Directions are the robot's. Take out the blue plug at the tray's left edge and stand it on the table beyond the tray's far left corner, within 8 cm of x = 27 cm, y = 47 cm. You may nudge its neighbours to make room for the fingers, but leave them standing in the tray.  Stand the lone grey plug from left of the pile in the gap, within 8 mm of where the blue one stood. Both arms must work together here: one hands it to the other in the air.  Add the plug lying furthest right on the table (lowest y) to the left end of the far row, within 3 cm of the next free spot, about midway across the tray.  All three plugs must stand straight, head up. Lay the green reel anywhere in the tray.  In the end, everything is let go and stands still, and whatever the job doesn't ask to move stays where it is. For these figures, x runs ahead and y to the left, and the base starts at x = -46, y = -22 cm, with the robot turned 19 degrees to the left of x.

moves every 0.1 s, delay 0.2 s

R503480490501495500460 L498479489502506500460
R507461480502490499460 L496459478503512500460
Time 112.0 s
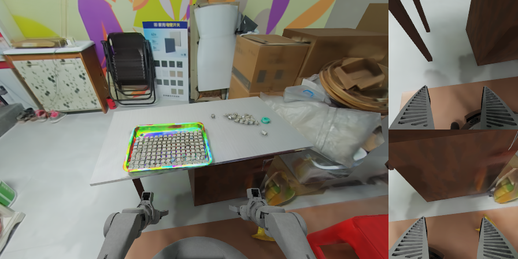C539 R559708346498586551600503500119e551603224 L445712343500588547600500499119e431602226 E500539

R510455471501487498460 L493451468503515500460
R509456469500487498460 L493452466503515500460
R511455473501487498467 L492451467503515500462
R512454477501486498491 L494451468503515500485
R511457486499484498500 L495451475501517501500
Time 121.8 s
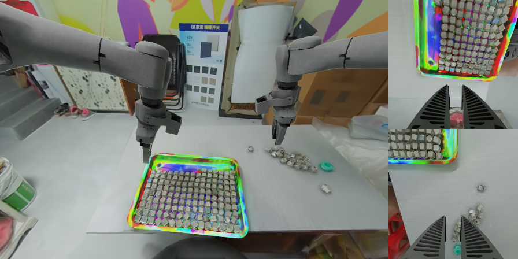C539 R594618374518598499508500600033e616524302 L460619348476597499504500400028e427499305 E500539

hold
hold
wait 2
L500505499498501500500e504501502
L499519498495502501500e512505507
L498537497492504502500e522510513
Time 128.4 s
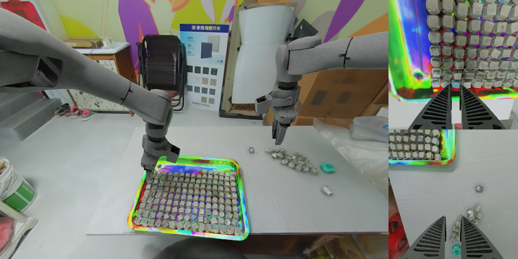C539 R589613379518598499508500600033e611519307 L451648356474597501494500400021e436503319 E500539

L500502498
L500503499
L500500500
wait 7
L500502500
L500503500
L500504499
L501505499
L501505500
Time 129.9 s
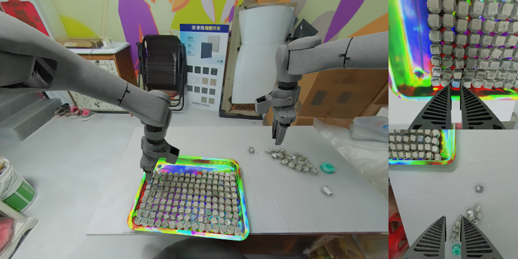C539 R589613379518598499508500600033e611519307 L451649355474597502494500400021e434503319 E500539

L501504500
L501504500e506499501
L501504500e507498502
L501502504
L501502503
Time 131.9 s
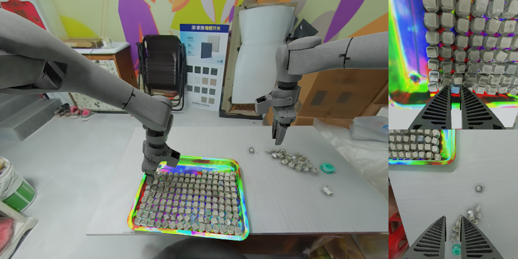C539 R589613379518598499508500600033e611519307 L451653355474597502494500400021e438504320 E500539

L500505501
L500504501
L500502501
L500502501
L500502501
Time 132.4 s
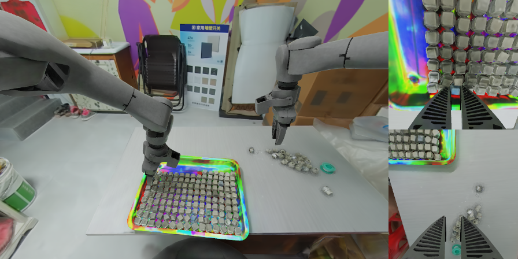C539 R589613379518598499508500600033e611519307 L451654355474597502494500400021e438505320 E500539

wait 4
L500501500500501500495
L500501500500501500495
L500500500500500500492
L500500500500500500493
L500500500500500500493
L500500500500500500495
L500500500500500500506
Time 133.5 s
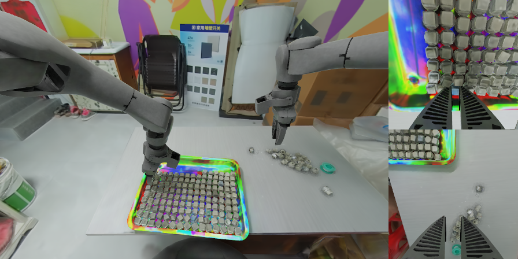C539 R589613379518598499508500600033e611519307 L451655355474597502494500400016e438505320 E500539

L500496500
L500492500
L499479500
L499467499
L500457512
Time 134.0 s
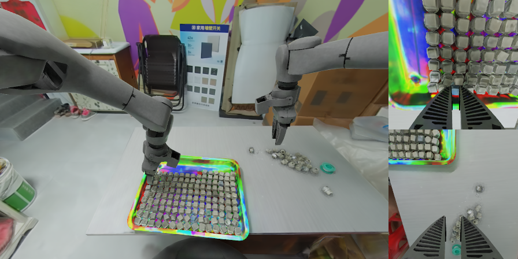C539 R589613379518598499508500600033e611519307 L452651355474597502493501400016e438502319 E500539

L501453524
L502456538
L503460544
L504463545
L504464545
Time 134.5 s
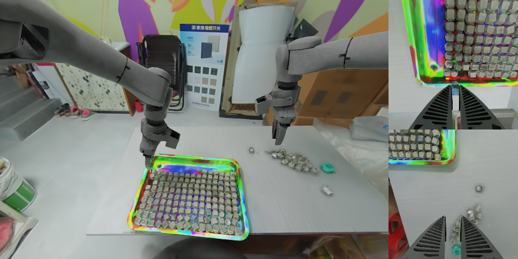C539 R589613379518598499508500600033e611519307 L452633364474597501494500400016e439491316 E500539

L502479528
L501493510
hold
hold
L501502503500501500500e502503502
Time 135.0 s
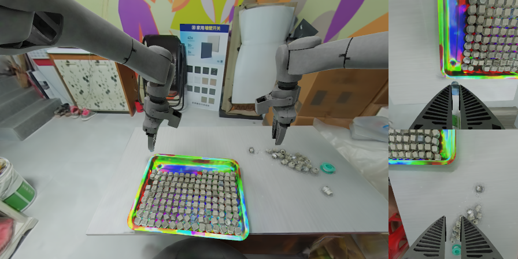C539 R589613379518598499508500600033e611519307 L453622378474597502494501400016e446490316 E500539

L502508513500504499500e503509505
L504518526501508498500e503519509
L504527534502511498500e504527511
L504534536501513498500e505533513
L501538535501515498500e505538512
L496542528500516499500e505540511
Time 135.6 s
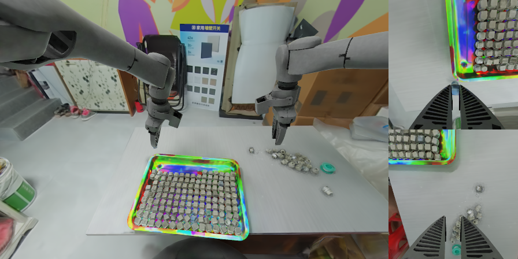C539 R589613379518598499508500600033e611519307 L454630392477597510478505402016e447498319 E500539

L490542522499516501500e505540509
L487540515497515502500e505540507
L487536506497513503500e505535505
L488530500497510502500e503527503
L493519499498506501500e502517502
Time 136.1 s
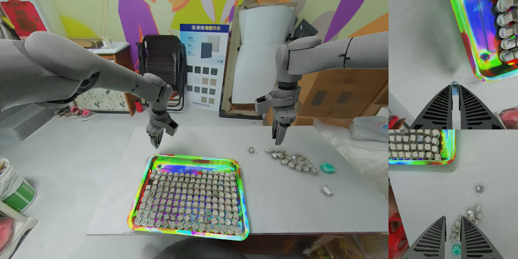C539 R589613379518598499508500600033e611519307 L449648404478597514453503412016e449514323 E500539

L497509499e501509501
L500504499
hold
hold
hold
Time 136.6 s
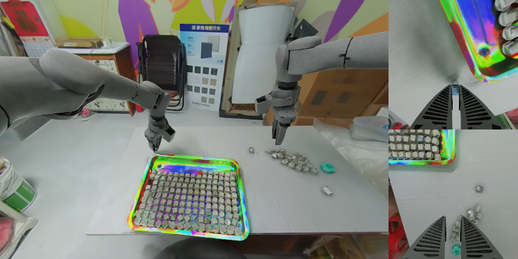C539 R589613379518598499508500600033e611519307 L447652403478597514449501414016e450520323 E500539

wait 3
L500502501
L500503501
L500503501
L500504501
L500504502
L500504501
L500503501
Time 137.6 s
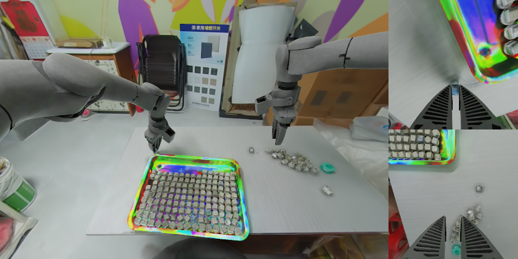C539 R589613379518598499508500600033e611519307 L447654404478597514449501414016e450521323 E500539

L500503501
L500503501
L500504501
L500504502
L500504501
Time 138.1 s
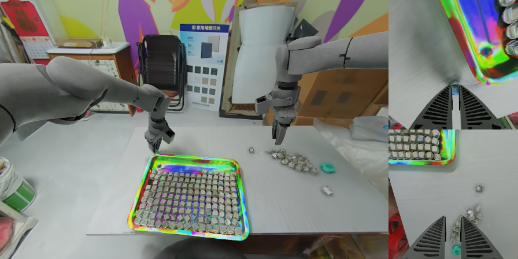C539 R589613379518598499508500600033e611519307 L446655404478597514449501414016e451522324 E500539

L500502500
hold
hold
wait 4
L501501500499500500518
L501501500499500500518
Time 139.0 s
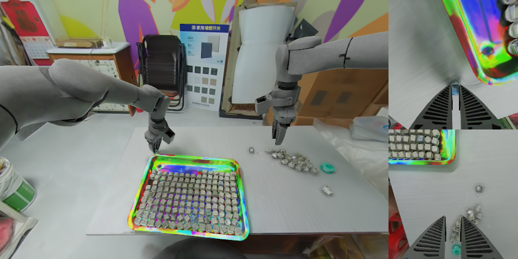C539 R589613379518598499508500600033e611519307 L446656404478597514449501414016e451523324 E500539

L500501498499500500512
L500501499
hold
hold
L501501499
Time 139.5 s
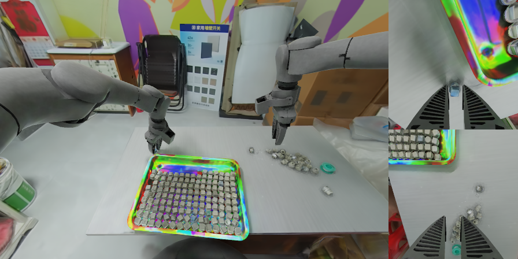C539 R589613379518598499508500600033e611519307 L446656404478597514449500414032e451524324 E500539

L500495499
L500488500
L499475502
L498467503
L497463504
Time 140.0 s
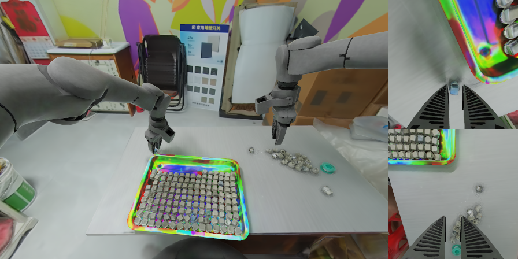C539 R589613379518598499508500600033e611519307 L447652403478597513448500415032e450520323 E500539

L497463504
L497476503
L498491503
L498501501
L498502501
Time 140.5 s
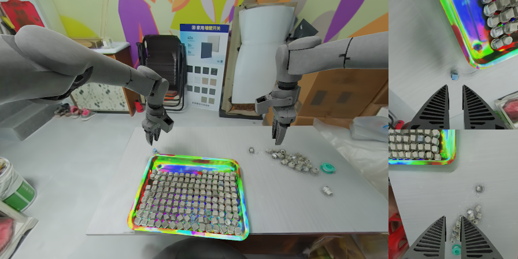C539 R589613379518598499508500600033e611519307 L447639404478597513448500415032e447511322 E500539

L500500500
L500500500
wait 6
R502502503501499500500e501501500
R506504512502496498500e499502501
R511508523504492496500e497503503
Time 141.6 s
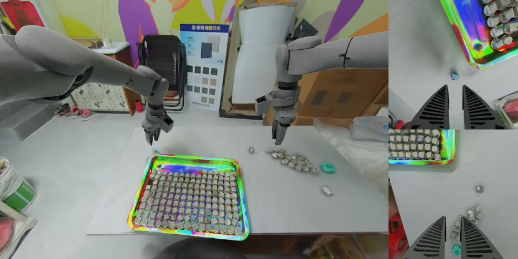C539 R589613379518598499508499600033e610519307 L446639404478597513448500414032e447511323 E500539

R514513534506488494500e495504505
R515516542508484492500e494505506
R513517549509480491500e493506507
R509518553508477491500e491507507
R504519553507474491500e490508508
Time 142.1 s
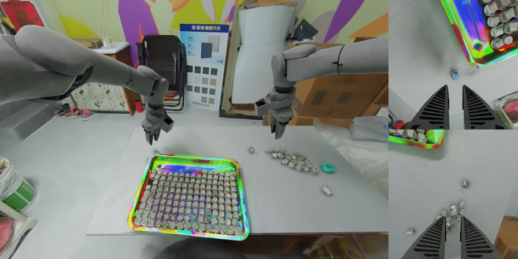C539 R596618398527595517485487598033e608520309 L446639404478597513448500414032e447511322 E500539

R497521550507472491500e490508508
R490524543505470492500e490508508
R484527535502469493500e489509508
R479530525499469493500e488509508
R477533512497470494500e488509508
